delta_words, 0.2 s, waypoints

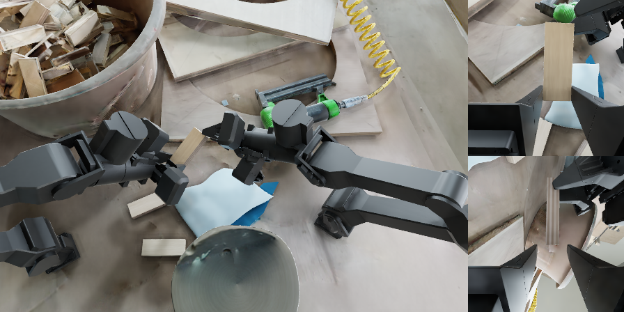R -35 562 285, -90 30 30, -36 -92 -17, 39. L -115 591 234, 54 76 37, 71 -19 -68, 30. Camera 715, 2 92 39, 100 -2 0

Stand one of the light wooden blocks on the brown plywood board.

R right 0 tipaway 0 open 1 L left 4 up 6 away 20 tipaway 2 ccw 1 tipright 1 close 10
